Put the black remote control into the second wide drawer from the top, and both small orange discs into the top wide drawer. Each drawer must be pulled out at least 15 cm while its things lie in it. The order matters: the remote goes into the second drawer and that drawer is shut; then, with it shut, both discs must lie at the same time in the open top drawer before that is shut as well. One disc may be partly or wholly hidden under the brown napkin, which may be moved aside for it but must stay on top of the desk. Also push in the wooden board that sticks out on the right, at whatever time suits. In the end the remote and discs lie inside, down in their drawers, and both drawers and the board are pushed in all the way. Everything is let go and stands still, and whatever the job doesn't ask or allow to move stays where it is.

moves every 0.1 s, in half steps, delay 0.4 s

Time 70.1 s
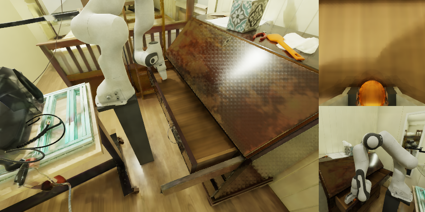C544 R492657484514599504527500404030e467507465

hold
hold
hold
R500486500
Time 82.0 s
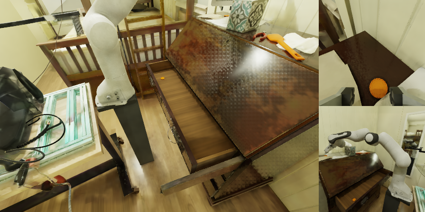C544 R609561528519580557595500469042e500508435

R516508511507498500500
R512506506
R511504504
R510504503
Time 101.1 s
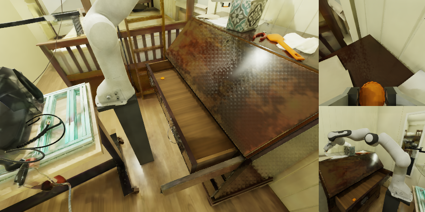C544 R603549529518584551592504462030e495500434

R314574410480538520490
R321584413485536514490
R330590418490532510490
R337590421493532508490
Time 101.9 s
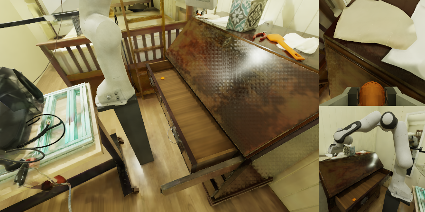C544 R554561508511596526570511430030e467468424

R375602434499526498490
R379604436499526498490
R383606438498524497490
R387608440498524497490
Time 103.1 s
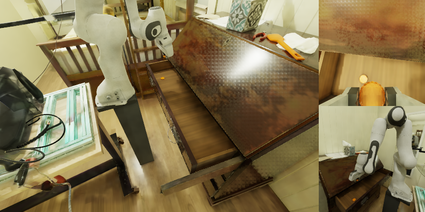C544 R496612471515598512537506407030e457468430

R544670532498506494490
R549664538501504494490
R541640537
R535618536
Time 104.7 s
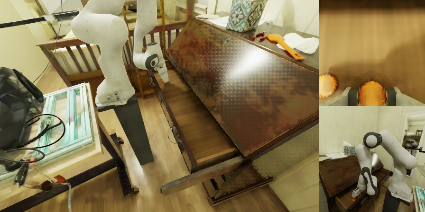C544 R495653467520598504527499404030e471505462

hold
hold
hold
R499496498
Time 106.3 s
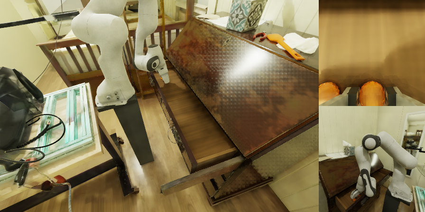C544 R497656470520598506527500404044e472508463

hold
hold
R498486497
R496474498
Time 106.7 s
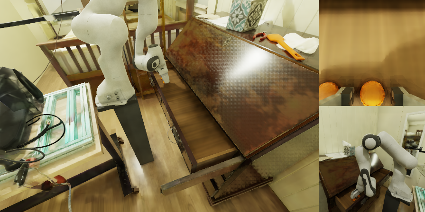C544 R496655470520598505527500404043e472508463

R490436497
R488400497
R464378509498498497500
R445368520494498495500
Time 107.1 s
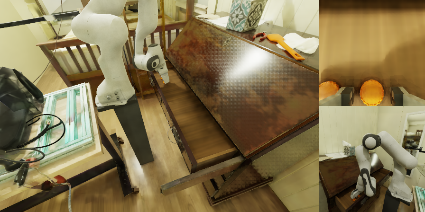C544 R496654469520598505526500404043e471504461

R409384539491498494492
R381404555490498493492
R354434563492498493484
R343456564495500494492
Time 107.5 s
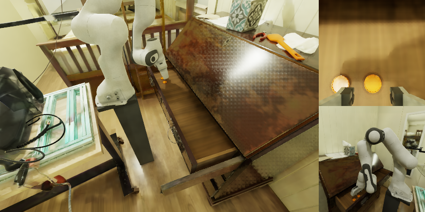C544 R494642470520598505526499404043e463494458

R345498550498502487478
R357530536500502480493
R406568521498500464488
R452596516497496450500
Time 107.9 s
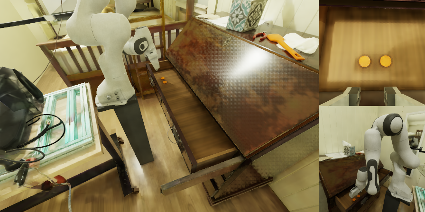C544 R474630479521598500528494404014e438483456

R503610520496494438500
R532616529498492434500
R543600533499492443500
R543582537502492453500
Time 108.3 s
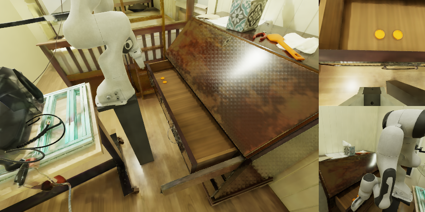C544 R452635481531595497528488405000e405491454

R537556535506494468500
R528534534507496480500
R520518530506498488500
R512510526507498492500
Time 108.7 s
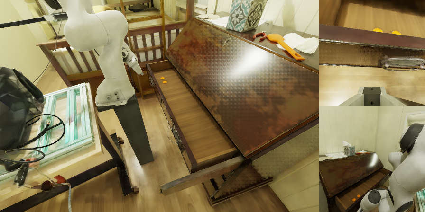C544 R454646481551586495527478406000e384508453

R505506524506498495500
R502508519506498495500
R504508515504498495500
R504506509502496496500
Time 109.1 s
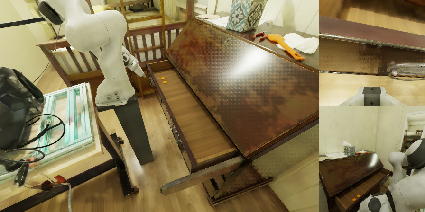C544 R457649483556582496526477406000e377519452

R504504505
R503502500
hold
hold
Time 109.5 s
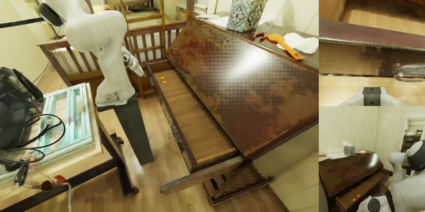C544 R457650485557582498526479406000e376520452

hold
hold
hold
hold
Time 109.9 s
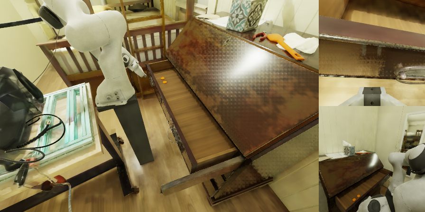C544 R458650485558581498526479406000e375522451

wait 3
R503500500
R508504501
R520510503
R526514505
R528516507500502500500
R526516508
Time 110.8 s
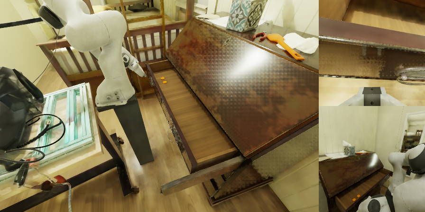C544 R458650486559581498527479406000e376522452

R524516509
R524514509
R531516511499498496500
R540516513501496494500
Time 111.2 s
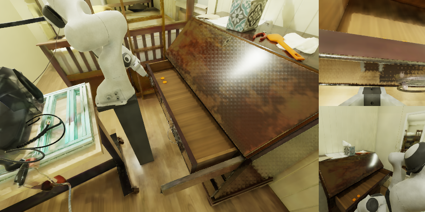C544 R462650486558581498526479406000e379522455

R565516519500496490500
R589516525502496486500
R619516535504494482500
R644516541503494478500
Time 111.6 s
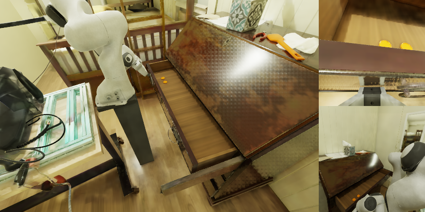C544 R465650487558581498525480405000e382523458

R657516544503492475500
R662516545503492475500
R651516543501494479500
R637516539501494484500
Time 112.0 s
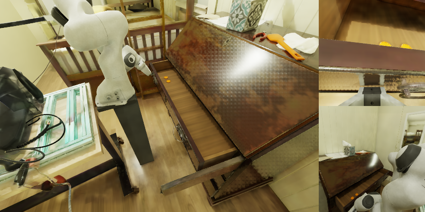C544 R477650491563578501525480405000e387528463

R611514531499496488500
R589514525498496494500
R566514518496496495500
R551514514498496497500
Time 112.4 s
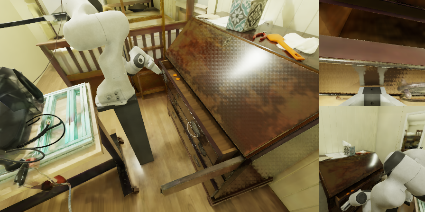C544 R495650496569573503525480405000e395535468

R540514510498496497500
R534514509498496497500
R532514509498496497500
R530514507498496497500
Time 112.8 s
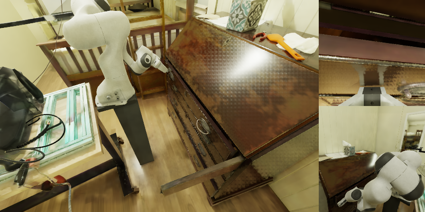C544 R505650499570572503524480405000e403538473

R530514507498496497500
R530514507498496497500
R530514507498496497500
R530514507498496497500
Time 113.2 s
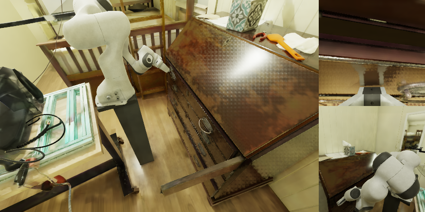C544 R507650499570572503524480405000e405538474

R532514509498496497500
R532514509496496498500
R530514507496496498500
R530514507498496497500
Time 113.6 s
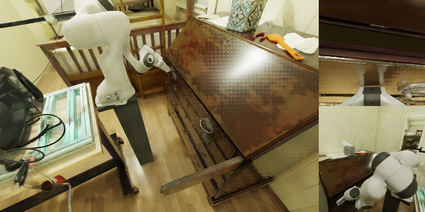C544 R509650500570571503524481405000e407538474

R530514507
R530514507
R530514507
R530514507
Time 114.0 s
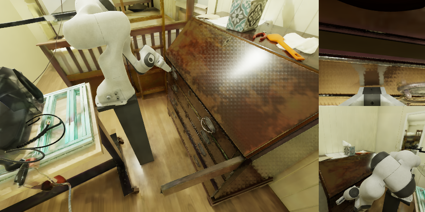C544 R510650500570572503525480405000e408538474

R524514505
R515514503
R506514501
R499514498
R499514498
R499514498
R499514498
R499514498
R499514498
R498510501
R500506503
hold
R502498503
R504494502
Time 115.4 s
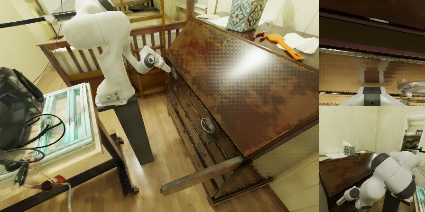C544 R509652499571571504526479406000e407540474

R503496500
hold
hold
hold
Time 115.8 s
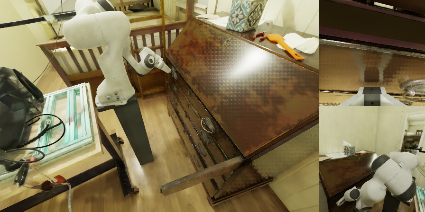C544 R510652500571570504526479406000e406541474

R486500495
R474500492
R445498477493502508500
R417494460490504513500
R415486414482508529500
R421476379474512542500
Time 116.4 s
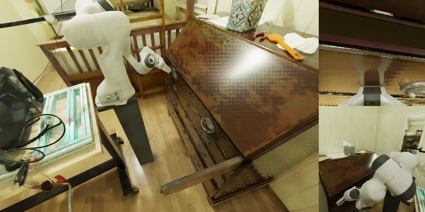C544 R509652500571570505526479406000e405541474

R451460344473514553500
R479444327473514561500
R505426325482512562500
R520414331489510558500
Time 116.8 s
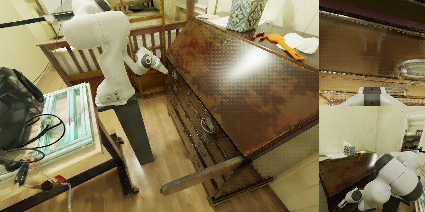C544 R499654490565576497526474407000e409532474

R529408337497506555500
R530406341500504550500
R531406346507502545500
R532406350509502541500
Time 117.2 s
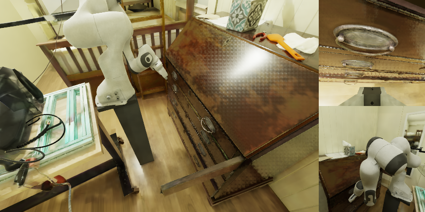C544 R502649462543588482526469409000e434511471

R533406352512500536500
R537406351511500532500
R539408347512500529500
R539408347512500526500
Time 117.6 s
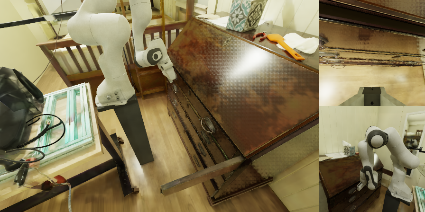C544 R509640440525595479528472408000e462495459

R535412345513498523500
R533414342512498519500
R527420337512498513500
R518426333513496510500
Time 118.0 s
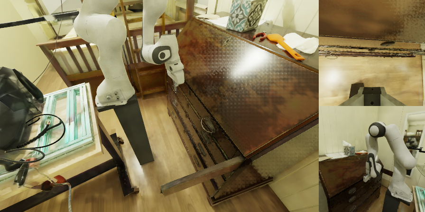C544 R516630415510598481528479406000e478481433

R510438329512496506500
R504446326510496503500
R495458325506494498500
R487468324505492496500
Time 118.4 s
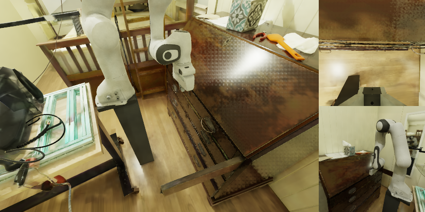C544 R520620386500599486527486405000e478471406

R474480327502492493500
R465490328500492490500
R456500330499492486500
R448512333497492482500
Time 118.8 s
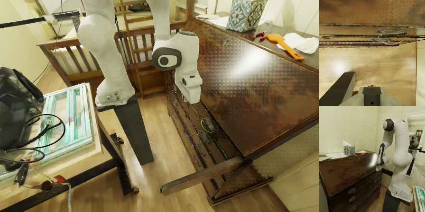C544 R518616359500599488526489404000e473468388

R440526335495492481500
R434536334493492480500
R428544336491490479500
R427550337490490477500
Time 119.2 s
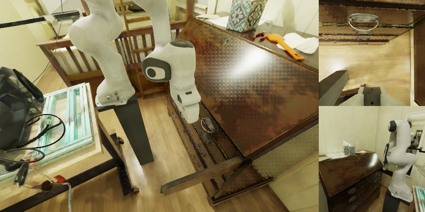C544 R511615337505599488526488404000e470469374

R422554338489490476500
R419558338486492475500
R423556345486492475500
R427556352486492475500
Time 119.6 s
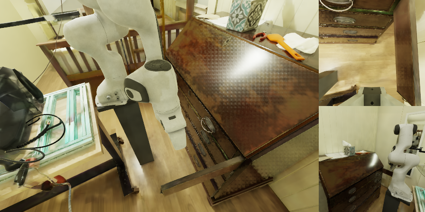C544 R498620314513598486526482405000e462475356

R451544379487492480500
R468532401487492482500
R490518434490492487500
R507504457491492492500
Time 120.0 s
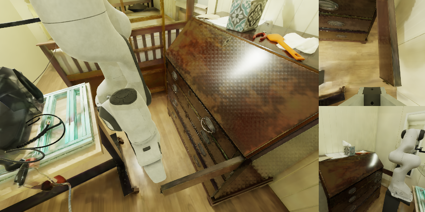C544 R483628294523596482525476406000e449485338

R513496470492494493500
R511490474492494496500
R507488477492494496500
R503488478493496498500
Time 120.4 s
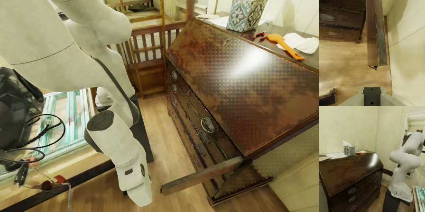C544 R478633285529594480524473407000e439493330

R500490480493496498500
R498494487
R496498495
hold
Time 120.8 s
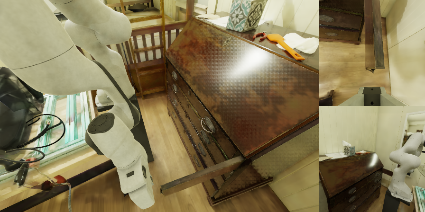C544 R480633283530593479525471408000e438494329

hold
hold
hold
hold
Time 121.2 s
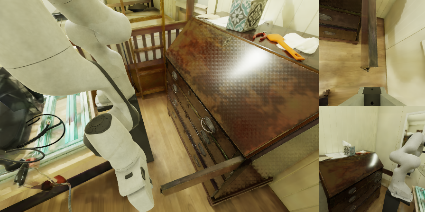C544 R479632281531592477526469409000e438494329

hold
R500510497
R502522493
R506550485
R510574477
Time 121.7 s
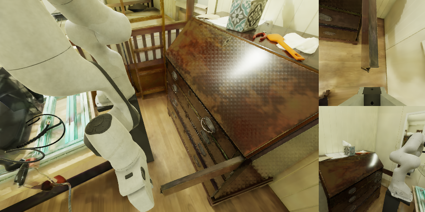C544 R479632281531592477526469409000e438494329

R525578481
R540574487
R549550495502498499500
R550528500e530530490
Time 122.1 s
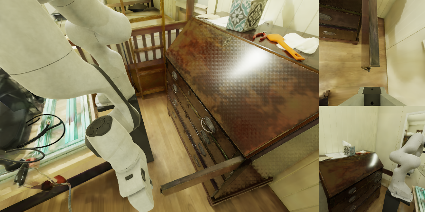C544 R479636281531592478525469408000e439498327

R544510499502498496500
R542502499
R562498508504498492500e505510496
R584498514508496487500
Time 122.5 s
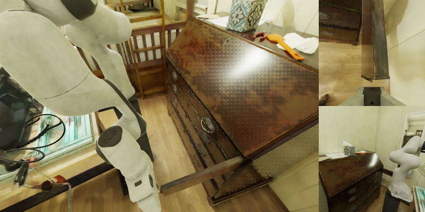C544 R486645281533592479525470408000e443505323

R621496526511494479500
R647496534517490472500
R669496540519490468500
R681494543521488464500
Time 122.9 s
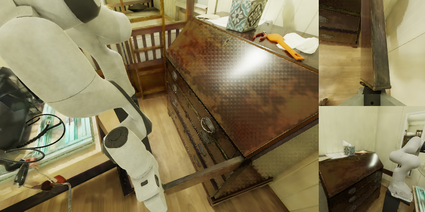C544 R492645283536591481524471408000e442508322

R685494545521488461500
R688494546520488460500
R688494546520488460500
R687492544520488460500
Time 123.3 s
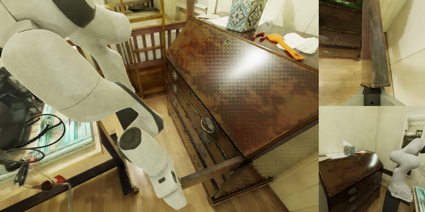C544 R510645288547587489524475406000e440514320

R674492541517490467500
R662492538513492470500
R636492530507494480500
R615492523503494488500
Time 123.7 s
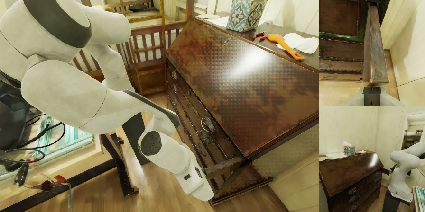C544 R537644296563577501525481405000e438528317

R592492515501494494500
R576492510
R560492507
R551494504
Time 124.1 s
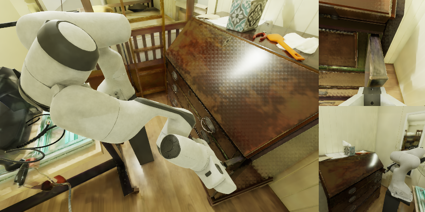C544 R553644301571570506525483405000e440538316

R544494502
R540494500
R537494499
R537494499
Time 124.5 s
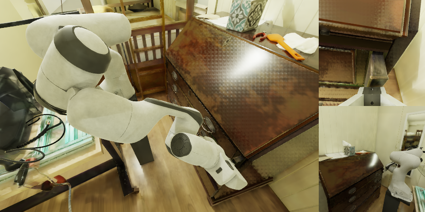C544 R559644303571570507527482405000e444540316

R537494499
R537494499
R538494501
R538494501
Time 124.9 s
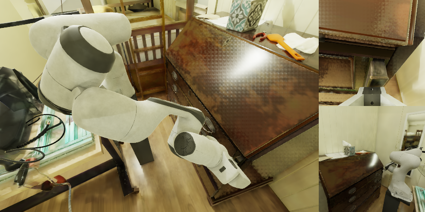C544 R561644303572570507527482405000e447541317

R537494499
R537494499
R534494499
R532494499
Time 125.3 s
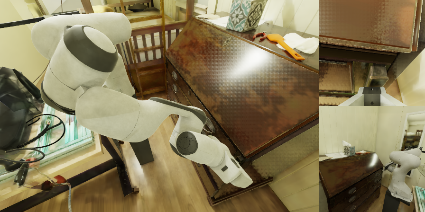C544 R563644304571570507527482405000e448541317

R528494497
R525494496
R515494493
R508494491
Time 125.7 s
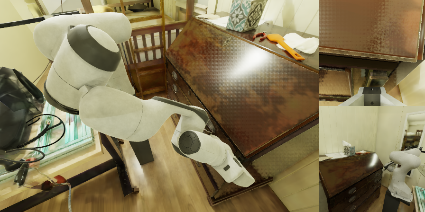C544 R565644304571570507527482405000e449541317

R500496490
R492496489
R491498492
R493500498
R497500502
R500500507
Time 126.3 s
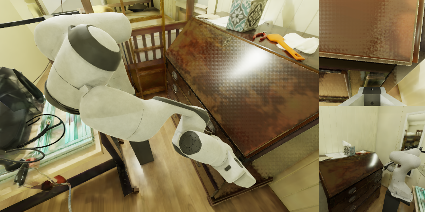C544 R565643303572569506526482405000e449541317

R502500509
R499500508
R499502508
R498502507
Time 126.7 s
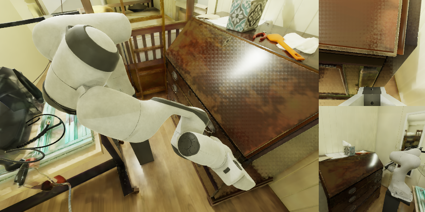C544 R564643302572569506525482405000e449541317

R498500504
hold
hold
hold
hold
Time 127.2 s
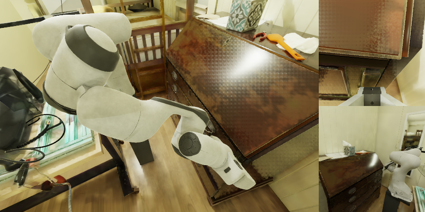C544 R564643303571570507526483405000e448541317

hold
hold
R489498498
R476496495
